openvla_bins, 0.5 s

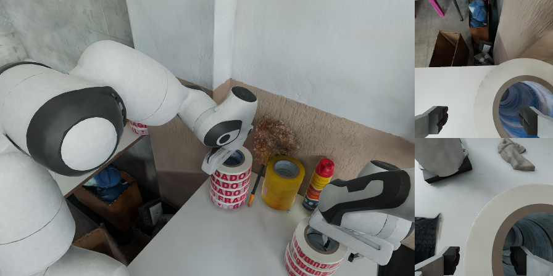R 365 312 741, -16 87 46, -80 -39 46, 56. L 47 78 877, -17 67 72, 60 -51 62, 78. Camera 873, 0 -75 -66

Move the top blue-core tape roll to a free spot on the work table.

127 92 94 128 129 128 255 128 136 136 128 129 128 125
